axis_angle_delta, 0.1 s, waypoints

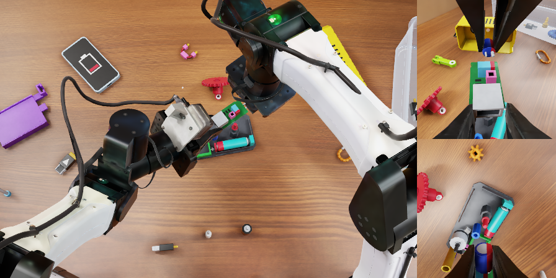R 339 -58 150, 6 3 -100, -80 -59 -6, 13. L 296 15 138, 50 -79 -35, -84 -54 1, 22. Camera 19 35 906, 31 -2 -95, -1 -100 1

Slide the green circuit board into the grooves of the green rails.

right position: 0.1 0.4 0.3; rotation: -0.35 -0.35 -0.87 1.5; gripper: 0.0
left position: 0.0 0.0 0.0; rotation: -0.42 -0.85 -0.32 0.4; gripper: 0.0
